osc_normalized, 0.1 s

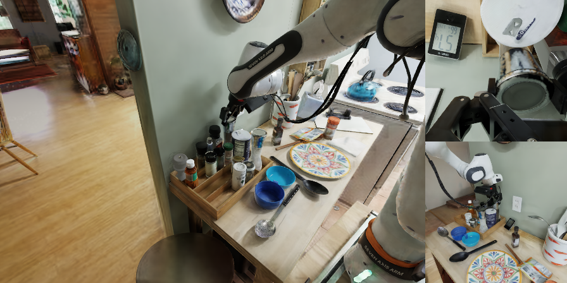R 642 1 193, 32 4 -95, -17 99 -1, 63. Camera 29 536 644, 67 -48 -57, -59 -81 0

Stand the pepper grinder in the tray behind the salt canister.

[0.001, 0.001, -0.003, 0.000, 0.000, 0.000, 0.48]
